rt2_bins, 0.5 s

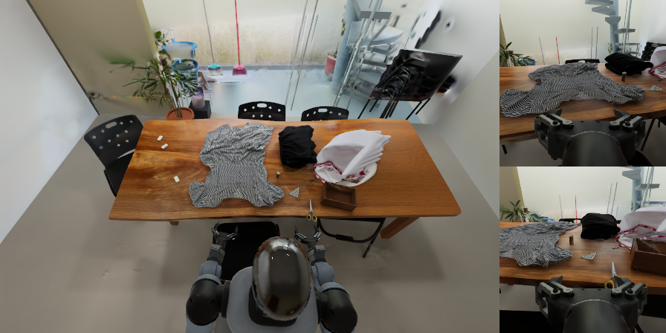R 429 -227 96, 93 12 -35, 13 -99 2, 102. L 415 203 97, 95 -15 -28, -16 -99 0, 103. Camera -100 76 1274, 62 2 -78, 6 -100 2

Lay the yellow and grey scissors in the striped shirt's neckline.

0 154 99 123 124 186 114 57 128 128 128 128 128 128 0
